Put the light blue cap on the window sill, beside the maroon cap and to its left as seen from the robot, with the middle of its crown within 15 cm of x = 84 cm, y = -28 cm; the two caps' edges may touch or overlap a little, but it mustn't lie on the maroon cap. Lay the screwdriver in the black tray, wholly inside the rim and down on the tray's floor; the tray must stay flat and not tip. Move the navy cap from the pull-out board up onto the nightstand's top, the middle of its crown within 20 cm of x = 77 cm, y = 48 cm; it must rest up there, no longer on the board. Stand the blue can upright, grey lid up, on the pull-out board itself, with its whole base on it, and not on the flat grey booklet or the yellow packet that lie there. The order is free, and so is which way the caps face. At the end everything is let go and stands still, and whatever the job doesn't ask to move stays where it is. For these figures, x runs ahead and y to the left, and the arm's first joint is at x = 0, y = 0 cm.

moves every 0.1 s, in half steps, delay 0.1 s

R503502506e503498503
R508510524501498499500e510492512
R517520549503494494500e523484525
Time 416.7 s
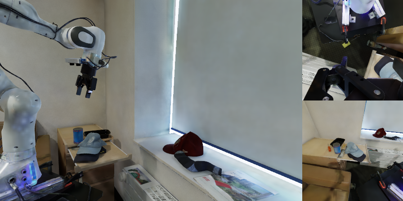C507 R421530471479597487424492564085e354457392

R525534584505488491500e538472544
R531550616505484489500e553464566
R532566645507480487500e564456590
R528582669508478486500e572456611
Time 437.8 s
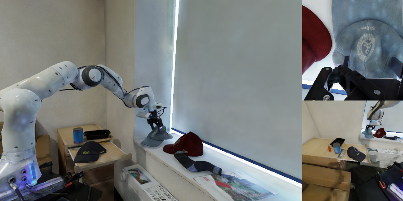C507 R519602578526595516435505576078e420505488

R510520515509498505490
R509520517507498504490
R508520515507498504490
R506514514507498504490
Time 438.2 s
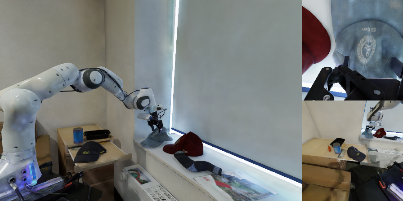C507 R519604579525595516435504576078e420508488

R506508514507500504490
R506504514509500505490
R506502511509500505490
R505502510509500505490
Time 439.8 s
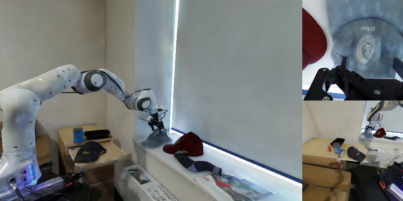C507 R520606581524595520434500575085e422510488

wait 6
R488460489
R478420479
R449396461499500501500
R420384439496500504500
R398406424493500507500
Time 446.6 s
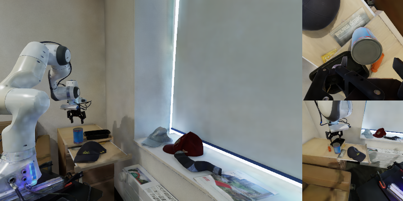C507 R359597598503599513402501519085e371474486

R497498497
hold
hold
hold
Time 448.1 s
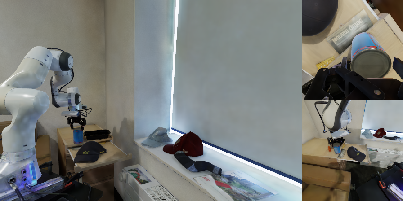C507 R359611598503599511402501519085e372481492

R502524518506500500500
R502524518506500500500
R502524518507500498500
R501518517507500498500
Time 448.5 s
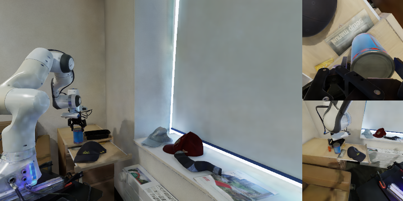C507 R359614598502599510402500519085e372483494

R502512516507500498500
R500506514507502498500
R500504514507502498500
R502502513507502498500
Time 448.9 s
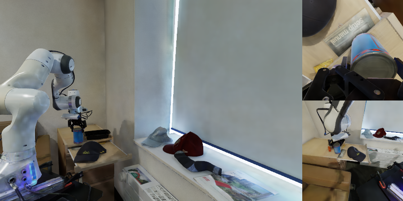C507 R359616599502599511402500519085e372484495

R502504513507500498460
R500504508504500498460
R499504504503500500460
R499502501501500499460
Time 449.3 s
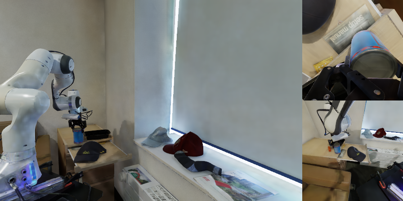C507 R360616600503599513402500519075e372484495

R500502500500500500460
R500502500500500500460
hold
R500466500
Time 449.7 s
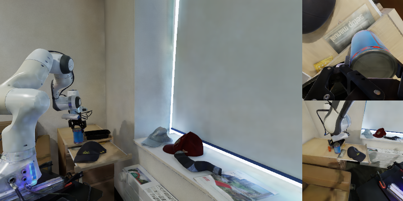C507 R360615600503599513402501519075e371484495

R500428500
R500390500
R500356497
R500370492
R497398483
R496434477494500503490
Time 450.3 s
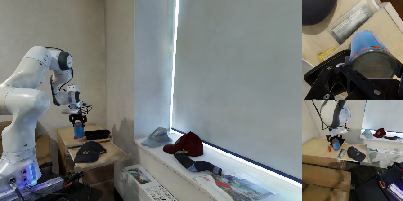C507 R360604603505599516402502519075e371480492

R496460475493500504490
R495472473493500504490
R496470475493500504490
R497468480
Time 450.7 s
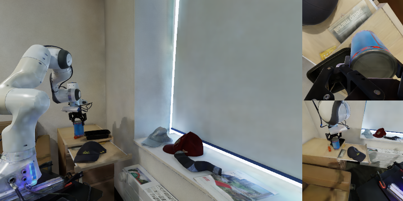C507 R360601602504599515402502520075e371478490

R500470486
R501480490
R503492494
hold
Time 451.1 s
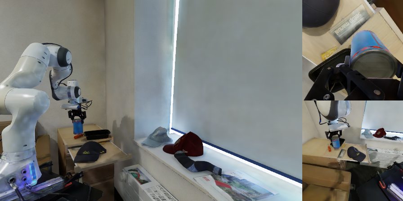C507 R360596600503599513402501519075e372475488

R499508501
R499508504
R499506507
R497504509
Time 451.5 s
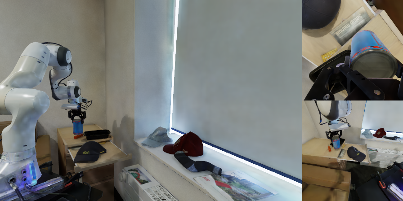C507 R360597599503599512402501519075e372475487

R499504510
R499504510
R499504510
R499504510
R529504510503504500490
R558502514503508500490
R578502513503510500490
R595502515503512500490
R598502515503512500490
R590502515503512500490
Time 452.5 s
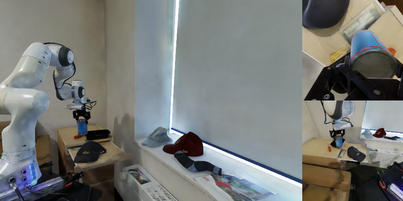C507 R371597600504599512403501524075e375475488

R588506514503512500490
R588510514503512500490
R583512514503510500490
R585518514503510500490
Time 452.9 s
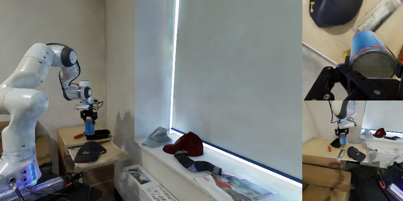C507 R385598601504599512405501530075e380476488

R587524516503512500490
R583526517503512500490
R584532518501510499490
R586536520501510499490
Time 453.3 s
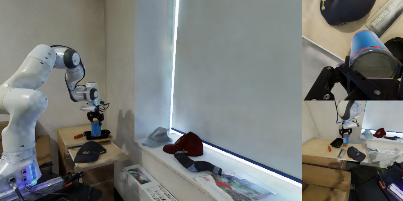C507 R398601601505599512407500536075e384479489

R581536519501510499490
R574550517503506500490
R563560518
R553566517
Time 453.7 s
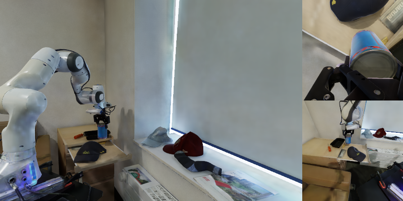C507 R410606602505599511409500541075e388483492

R534552516
R522548515
R510540515
R506536514
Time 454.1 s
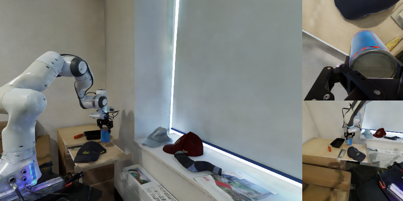C507 R415615602505599511409500541075e391489495

R506534511
R507530510
R507526510
R507522510
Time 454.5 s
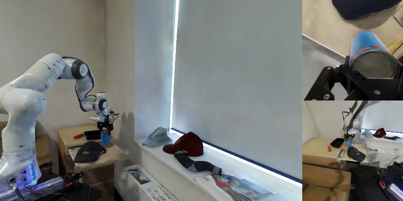C507 R415620603504599511409499541075e392492496

R509520508
R509520508
R509518508
R509512508
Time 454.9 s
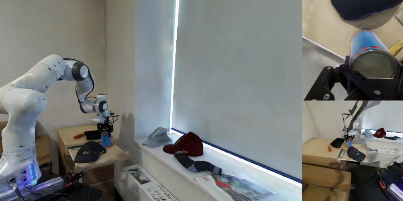C507 R415623603504599511409499541075e392494497

R509506508
R507502507
R507500507
R506502505
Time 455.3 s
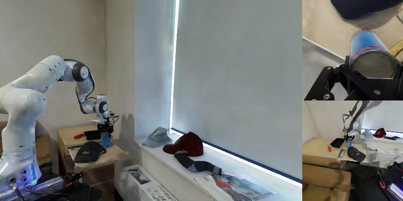C507 R415624603504599512409499541075e392495498

R503502503
hold
hold
hold
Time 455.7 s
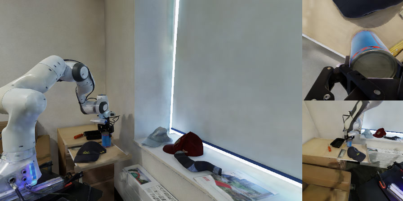C507 R416624604505599512409500541075e392495498

hold
hold
hold
R501500499500502500514
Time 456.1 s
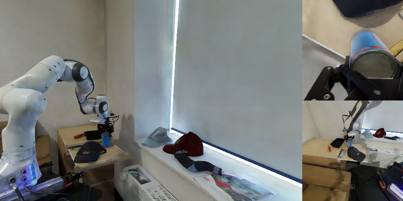C507 R416624604506599512408500540075e392495498

R500500500500502500510
R500500500500502500510
R499502499500502500506
R497506492
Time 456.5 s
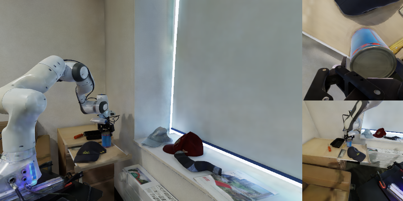C507 R416623605506599514409500540085e392495498

R497510489
R497510489
R497508489
R497506492
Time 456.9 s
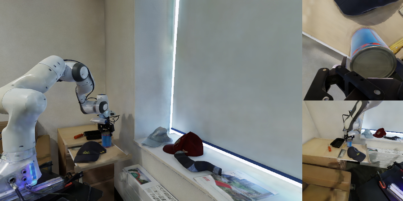C507 R416623605506599513409500541085e392495498

R498504496
hold
R498464496
R497426492
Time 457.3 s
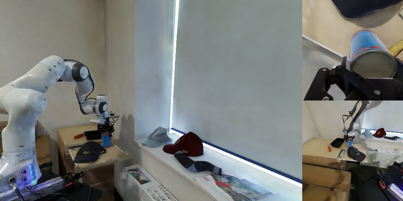C507 R416624604506599513409500541085e392495498

R495392490
R495366485
R494358478494500500460
R491358475493500502460
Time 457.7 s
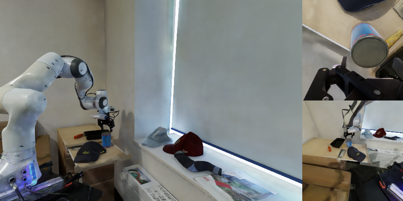C507 R417612606507599515409500541084e391489495

R486400474494498503461
R486442474494498503471
R485478475496498504481
R488498478495498506490
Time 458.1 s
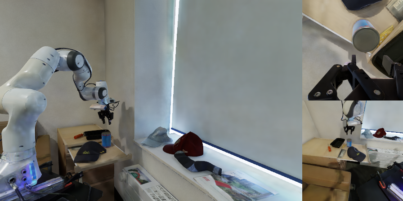C507 R417597605508599514409501541048e389481490

R490500482496500504500
R491496489
R493492490
R496490493
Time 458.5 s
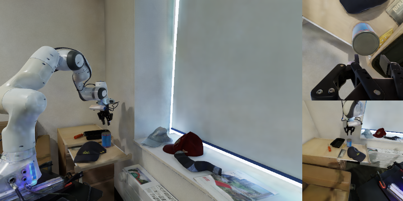C507 R416598604507599513409501541043e389480490

R498490493
R501494496
hold
hold
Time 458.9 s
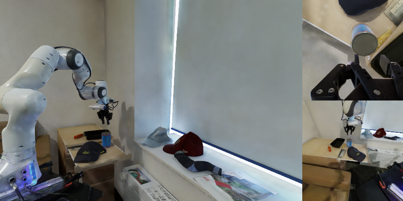C507 R415596603506599513409501542043e389479489

hold
hold
hold
hold
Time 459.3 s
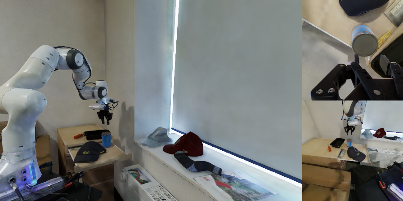C507 R415596602506599512409500541043e389480489

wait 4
R488506510e493506507
R453522527504500496500e474516519
R400544551508500488500e442532536
R338566576515502484500e403550551
R288584592522502477500e366568561
R254590593527498474500e342580558
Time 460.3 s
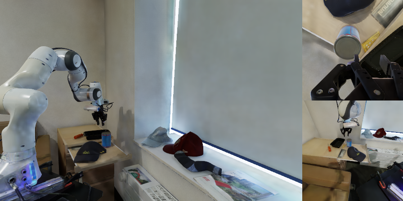C507 R399601607508599515409501541043e382482492

R327566574523498478500e380566541
R330556565526496481500e381566528
R342544560531494485500e387564518
R343536556532494486500e393562509
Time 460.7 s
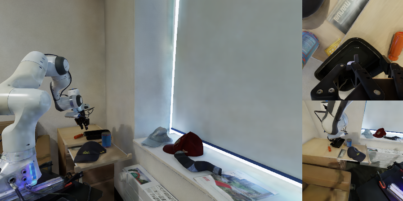C507 R364612614515596525408504539043e362489497

R368528544527494489500e411554504
R421518535520496491500e442540503
R473508532512498493500
R505500532511500494500
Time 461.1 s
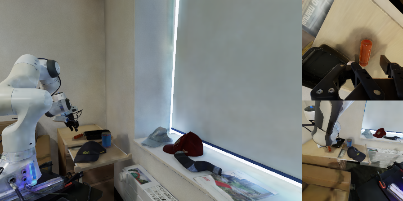C507 R344616617516593533407503537043e350494497

R515498531511500494500
R509500528510500495500
R501502523507498496500
R496504519506498497500
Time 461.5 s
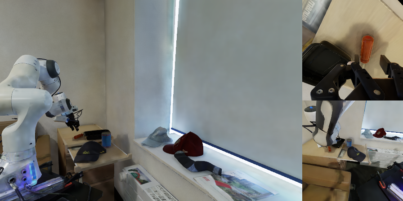C507 R346615619518592536407504537043e349495497

R496504513
R497502509
hold
hold
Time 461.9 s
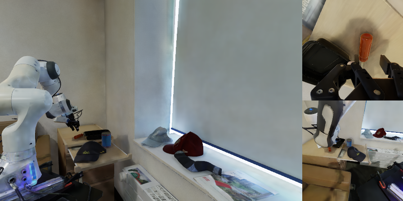C507 R345616621519591538407504536043e349497498

hold
R500498497
R501498496
R501498496
R500498494
R500500494
R500500494
R501500496
R501500496
R501500496
R507526507
R510548515500500503500
R514564524
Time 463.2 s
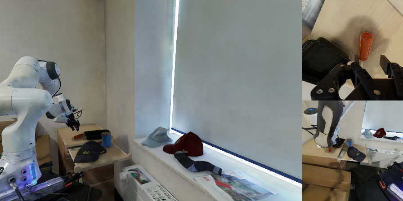C507 R346617621519591538407505536043e349498499

R509556528
R507552537504500504500
R503544538504500504500
R500538538503500506500
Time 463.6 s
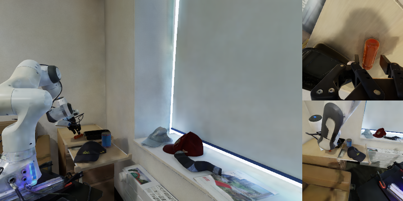C507 R348624622520591537407505536043e349503501

R500534535503500506500
R498530531503500506500
R498528528503500506500
R497526527502500507500
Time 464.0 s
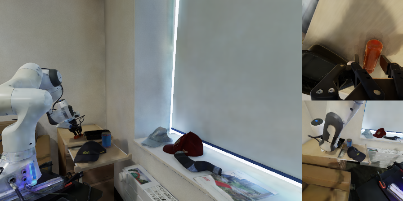C507 R349629624520590538407506536043e350508502

R497526527502500507500
R497526527502502507500
R495520523502500507500
R494516519502500507500
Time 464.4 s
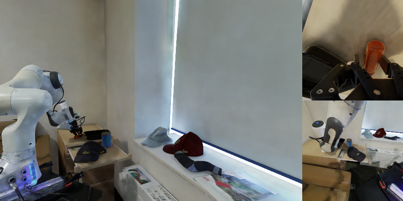C507 R350631626520590538407506536043e350511503

R493510516502500507500
R493508516502502507500
R493506516502502507500
R495506514502502507460
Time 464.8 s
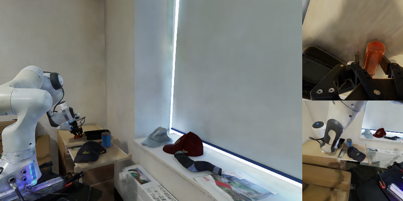C507 R349632626520590539407505536043e351513504

R495506511500500506460
R497506509499500504460
R499504504499498501469
R500504500499498499471
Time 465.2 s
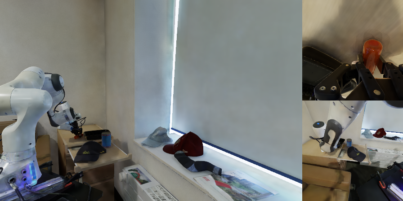C507 R349632628518590539407502537029e352514504

R498504496499498499471
R498504496499498499471
R500504494
R500504494
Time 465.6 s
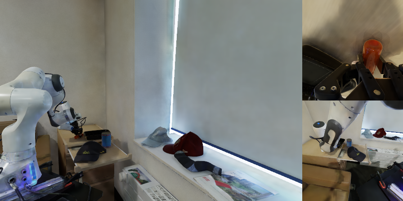C507 R349632629518590539407502537029e352515504

R500504494
R500504494
R500504494
R500504494
R500504494
R500504494
R500490500
R500476506
R500456511
R500436514
R501406517
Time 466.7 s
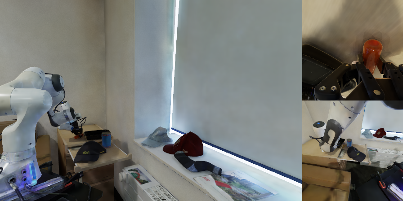C507 R349632629517590539407502536029e352514504

R503378517
R506392511
R507416504
R507446496
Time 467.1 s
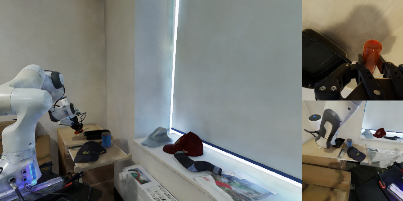C507 R348622632518590540407503536029e352510503

R508466491
R508472491
R508472494
R506474497
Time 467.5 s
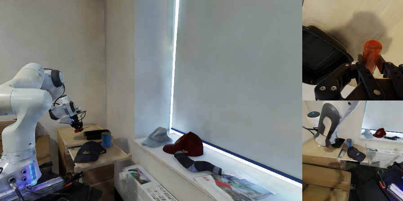C507 R348619631518590539407503536029e352508503

R503482497
R500492497
hold
R500506500
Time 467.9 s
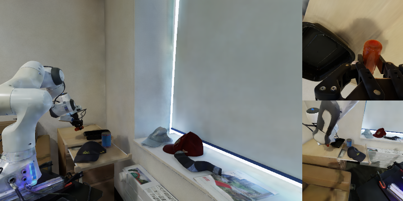C507 R349616631517591539407502536029e353505502

R502506504
R500502506
R502500507
R502500507
R502500507
R502500507
R502500507
R531500502500512497490
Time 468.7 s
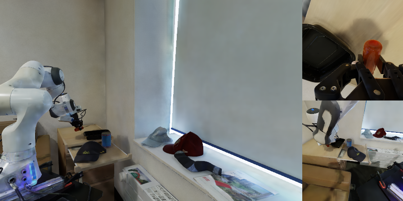C507 R349616630517591538407503536029e353505502

R561500497498524496490
R576500492498530493490
R586500487498536493490
R587500483497538492490
